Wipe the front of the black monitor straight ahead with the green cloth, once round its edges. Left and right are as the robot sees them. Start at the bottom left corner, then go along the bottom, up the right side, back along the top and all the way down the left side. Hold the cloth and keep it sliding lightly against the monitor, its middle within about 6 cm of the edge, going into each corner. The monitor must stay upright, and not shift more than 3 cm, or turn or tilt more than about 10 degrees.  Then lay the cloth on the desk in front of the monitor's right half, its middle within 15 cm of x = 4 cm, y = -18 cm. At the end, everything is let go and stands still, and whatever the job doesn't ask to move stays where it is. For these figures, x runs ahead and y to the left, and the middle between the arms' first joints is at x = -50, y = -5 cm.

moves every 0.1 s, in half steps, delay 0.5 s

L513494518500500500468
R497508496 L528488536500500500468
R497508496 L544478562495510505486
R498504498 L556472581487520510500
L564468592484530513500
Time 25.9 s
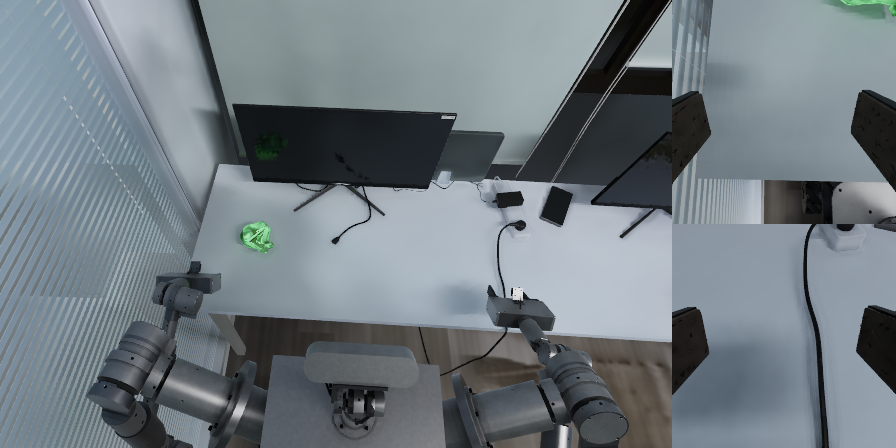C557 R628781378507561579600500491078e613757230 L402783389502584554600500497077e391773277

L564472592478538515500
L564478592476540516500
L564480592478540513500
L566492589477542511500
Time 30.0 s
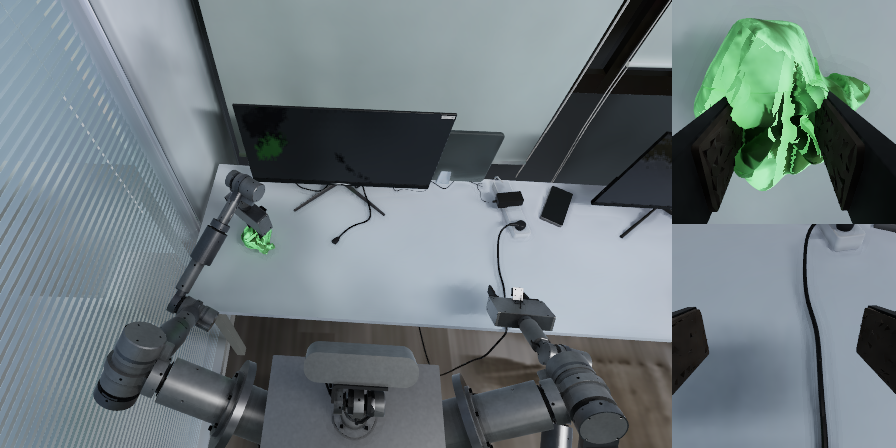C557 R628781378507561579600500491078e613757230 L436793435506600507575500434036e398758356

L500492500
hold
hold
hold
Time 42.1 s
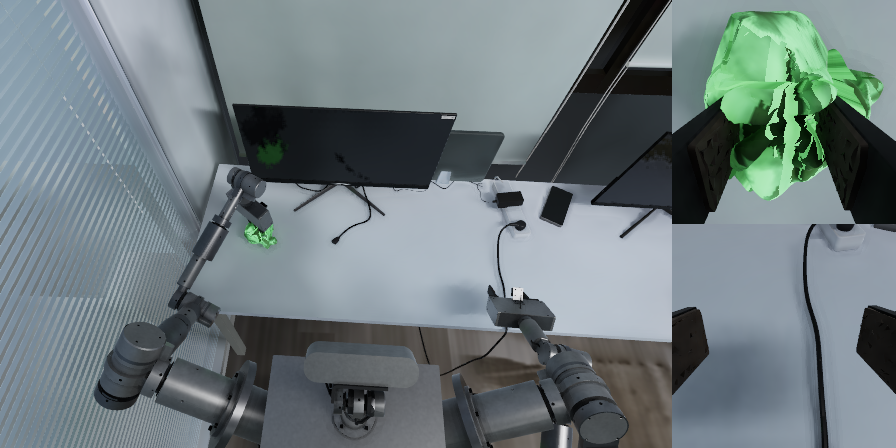C557 R628781378507561579600500491078e613757230 L436796442506599509576501435037e399756358

L500504498
L498504498
L498504498
hold
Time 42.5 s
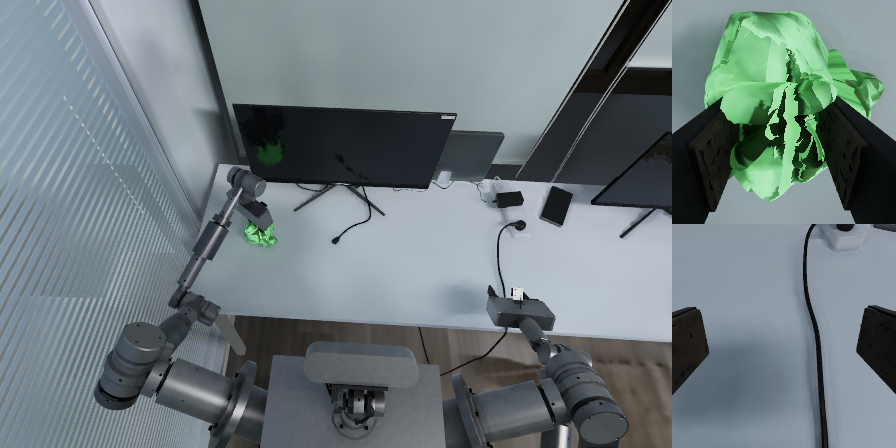C557 R628781378507561579600500491078e613757230 L436796442506599508576501435037e399756359

hold
L500504498
L500504498
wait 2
L498496498500500500514
L497490496500500500509
L499484496500500500505
L500476498
L498466498
L498460498
L498472500
L500484500
L500494500
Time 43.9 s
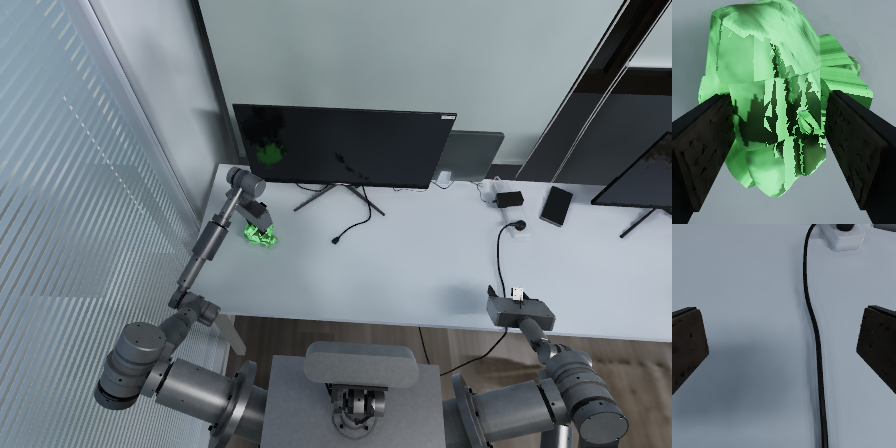C557 R628781378507561579600500491078e613757230 L435795441506600507575500434047e399756359

hold
hold
hold
hold
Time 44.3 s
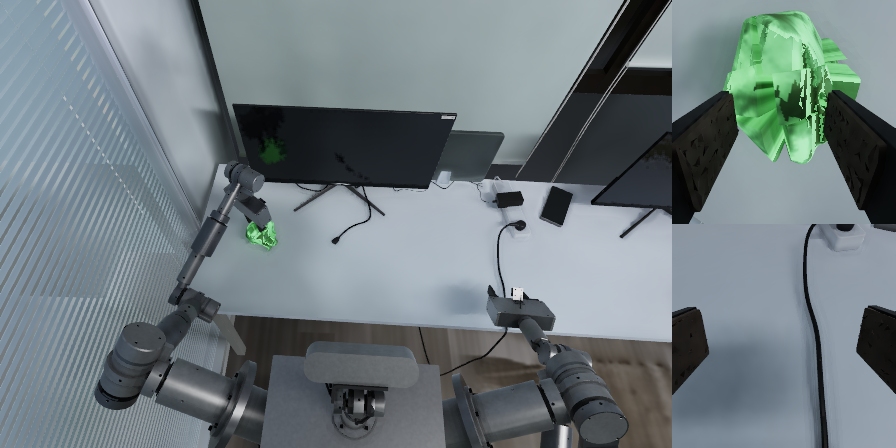C557 R628781378507561579600500491078e613757230 L435789440506600507575500434046e399754360

hold
hold
hold
L509500495500496500500
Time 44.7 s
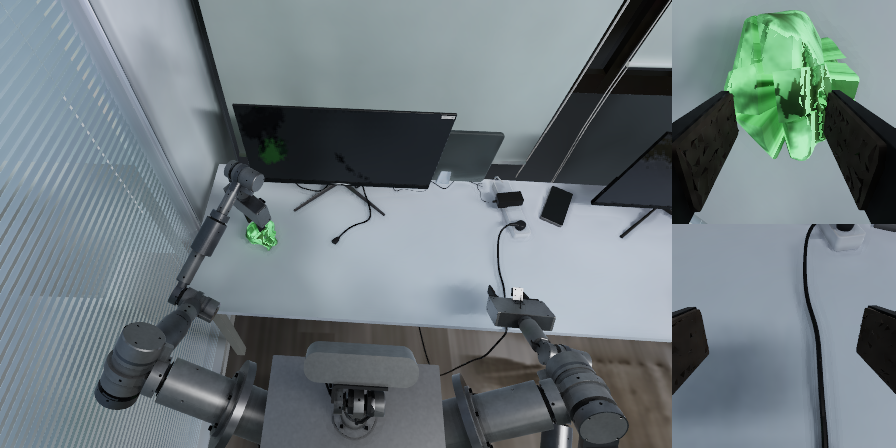C557 R628781378507561579600500491078e613757230 L435788440506600507575500434046e400754361

L519500491500490500500
L521500491500488498500
L519500491500490498500
L514512496
L508524499498498500500
L504526501
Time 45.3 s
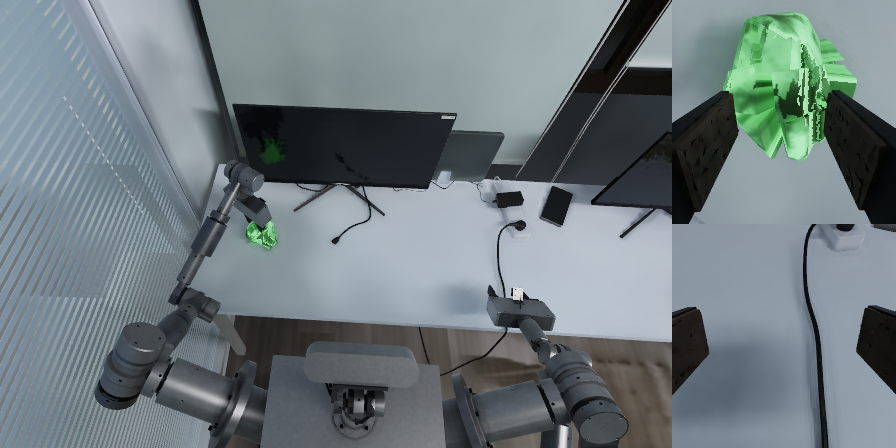C557 R628781378507561579600500491078e613757230 L436788440506600507577500436046e400754360

L502526502
L502524500
L504522497
L504520497
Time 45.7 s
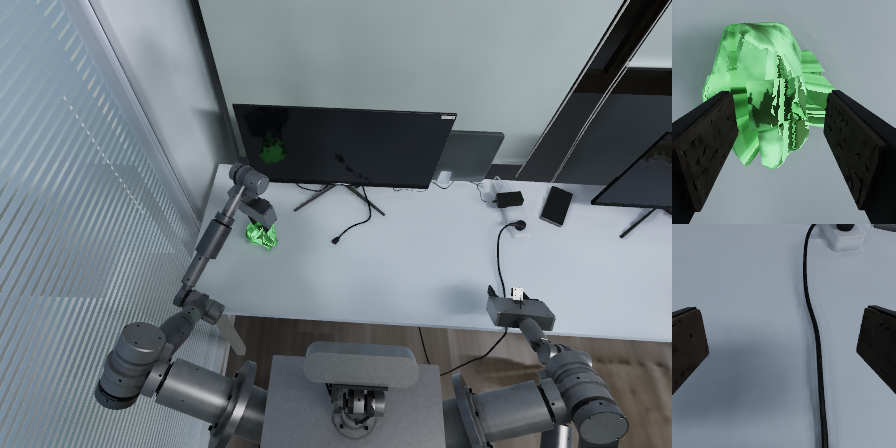C557 R628781378507561579600500491078e613757230 L439789439507600508581499441046e402755359

L504520497
L500514502500500500473
L497508505500500500473
L497502505500500500466
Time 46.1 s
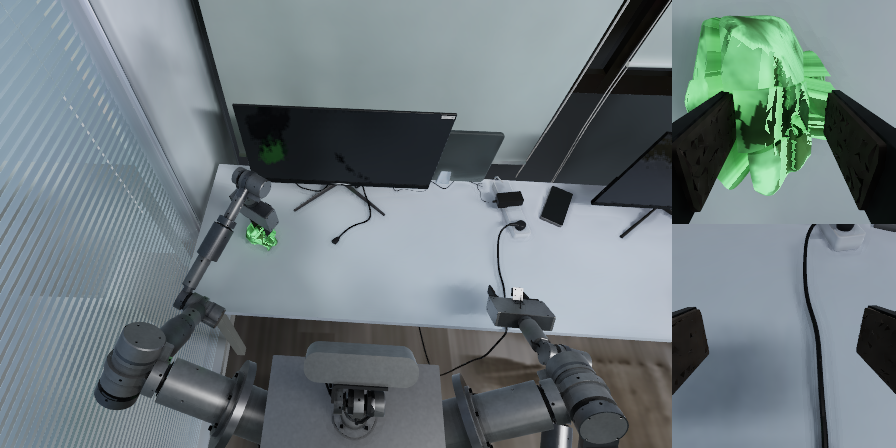C557 R628781378507561579600500491078e613757230 L440794439506600507581499442046e403757358

L496500503500500500466
L498500500500500500466
hold
hold
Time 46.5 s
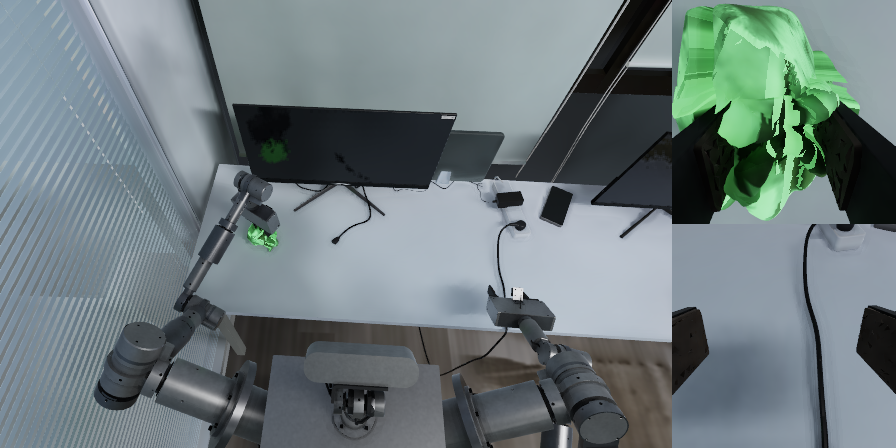C557 R628781378507561579600500491078e613757230 L441798439506600507581499442034e403758357

hold
L500492500
L500484500
L498482500
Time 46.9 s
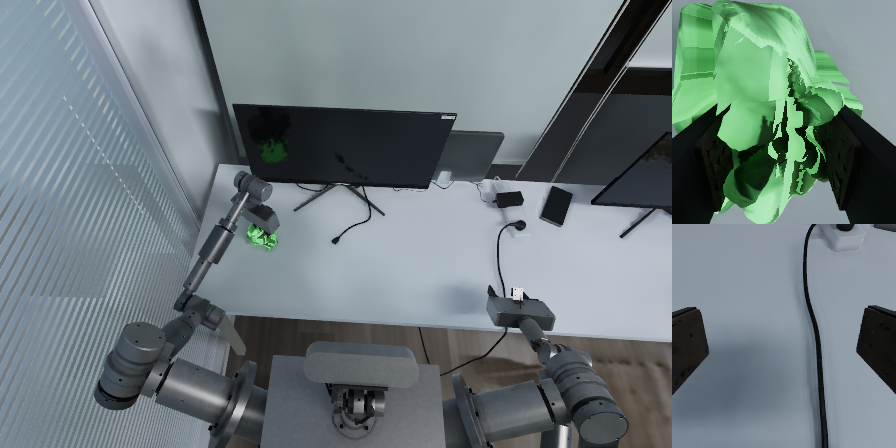C557 R628781378507561579600500491078e613757230 L440798439506600507581499441034e403757357

L500480502
L500488500
L500496500
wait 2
L500484500
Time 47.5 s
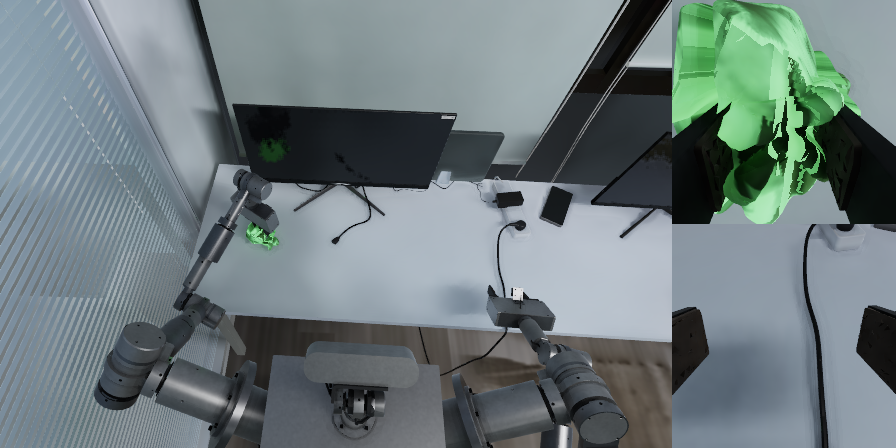C557 R628781378507561579600500491078e613757230 L440796439506600507581499441034e403757358

L500468500
L498444510513488504490
L494428517524478509490
L491438548536468511490
L485450579546458511490
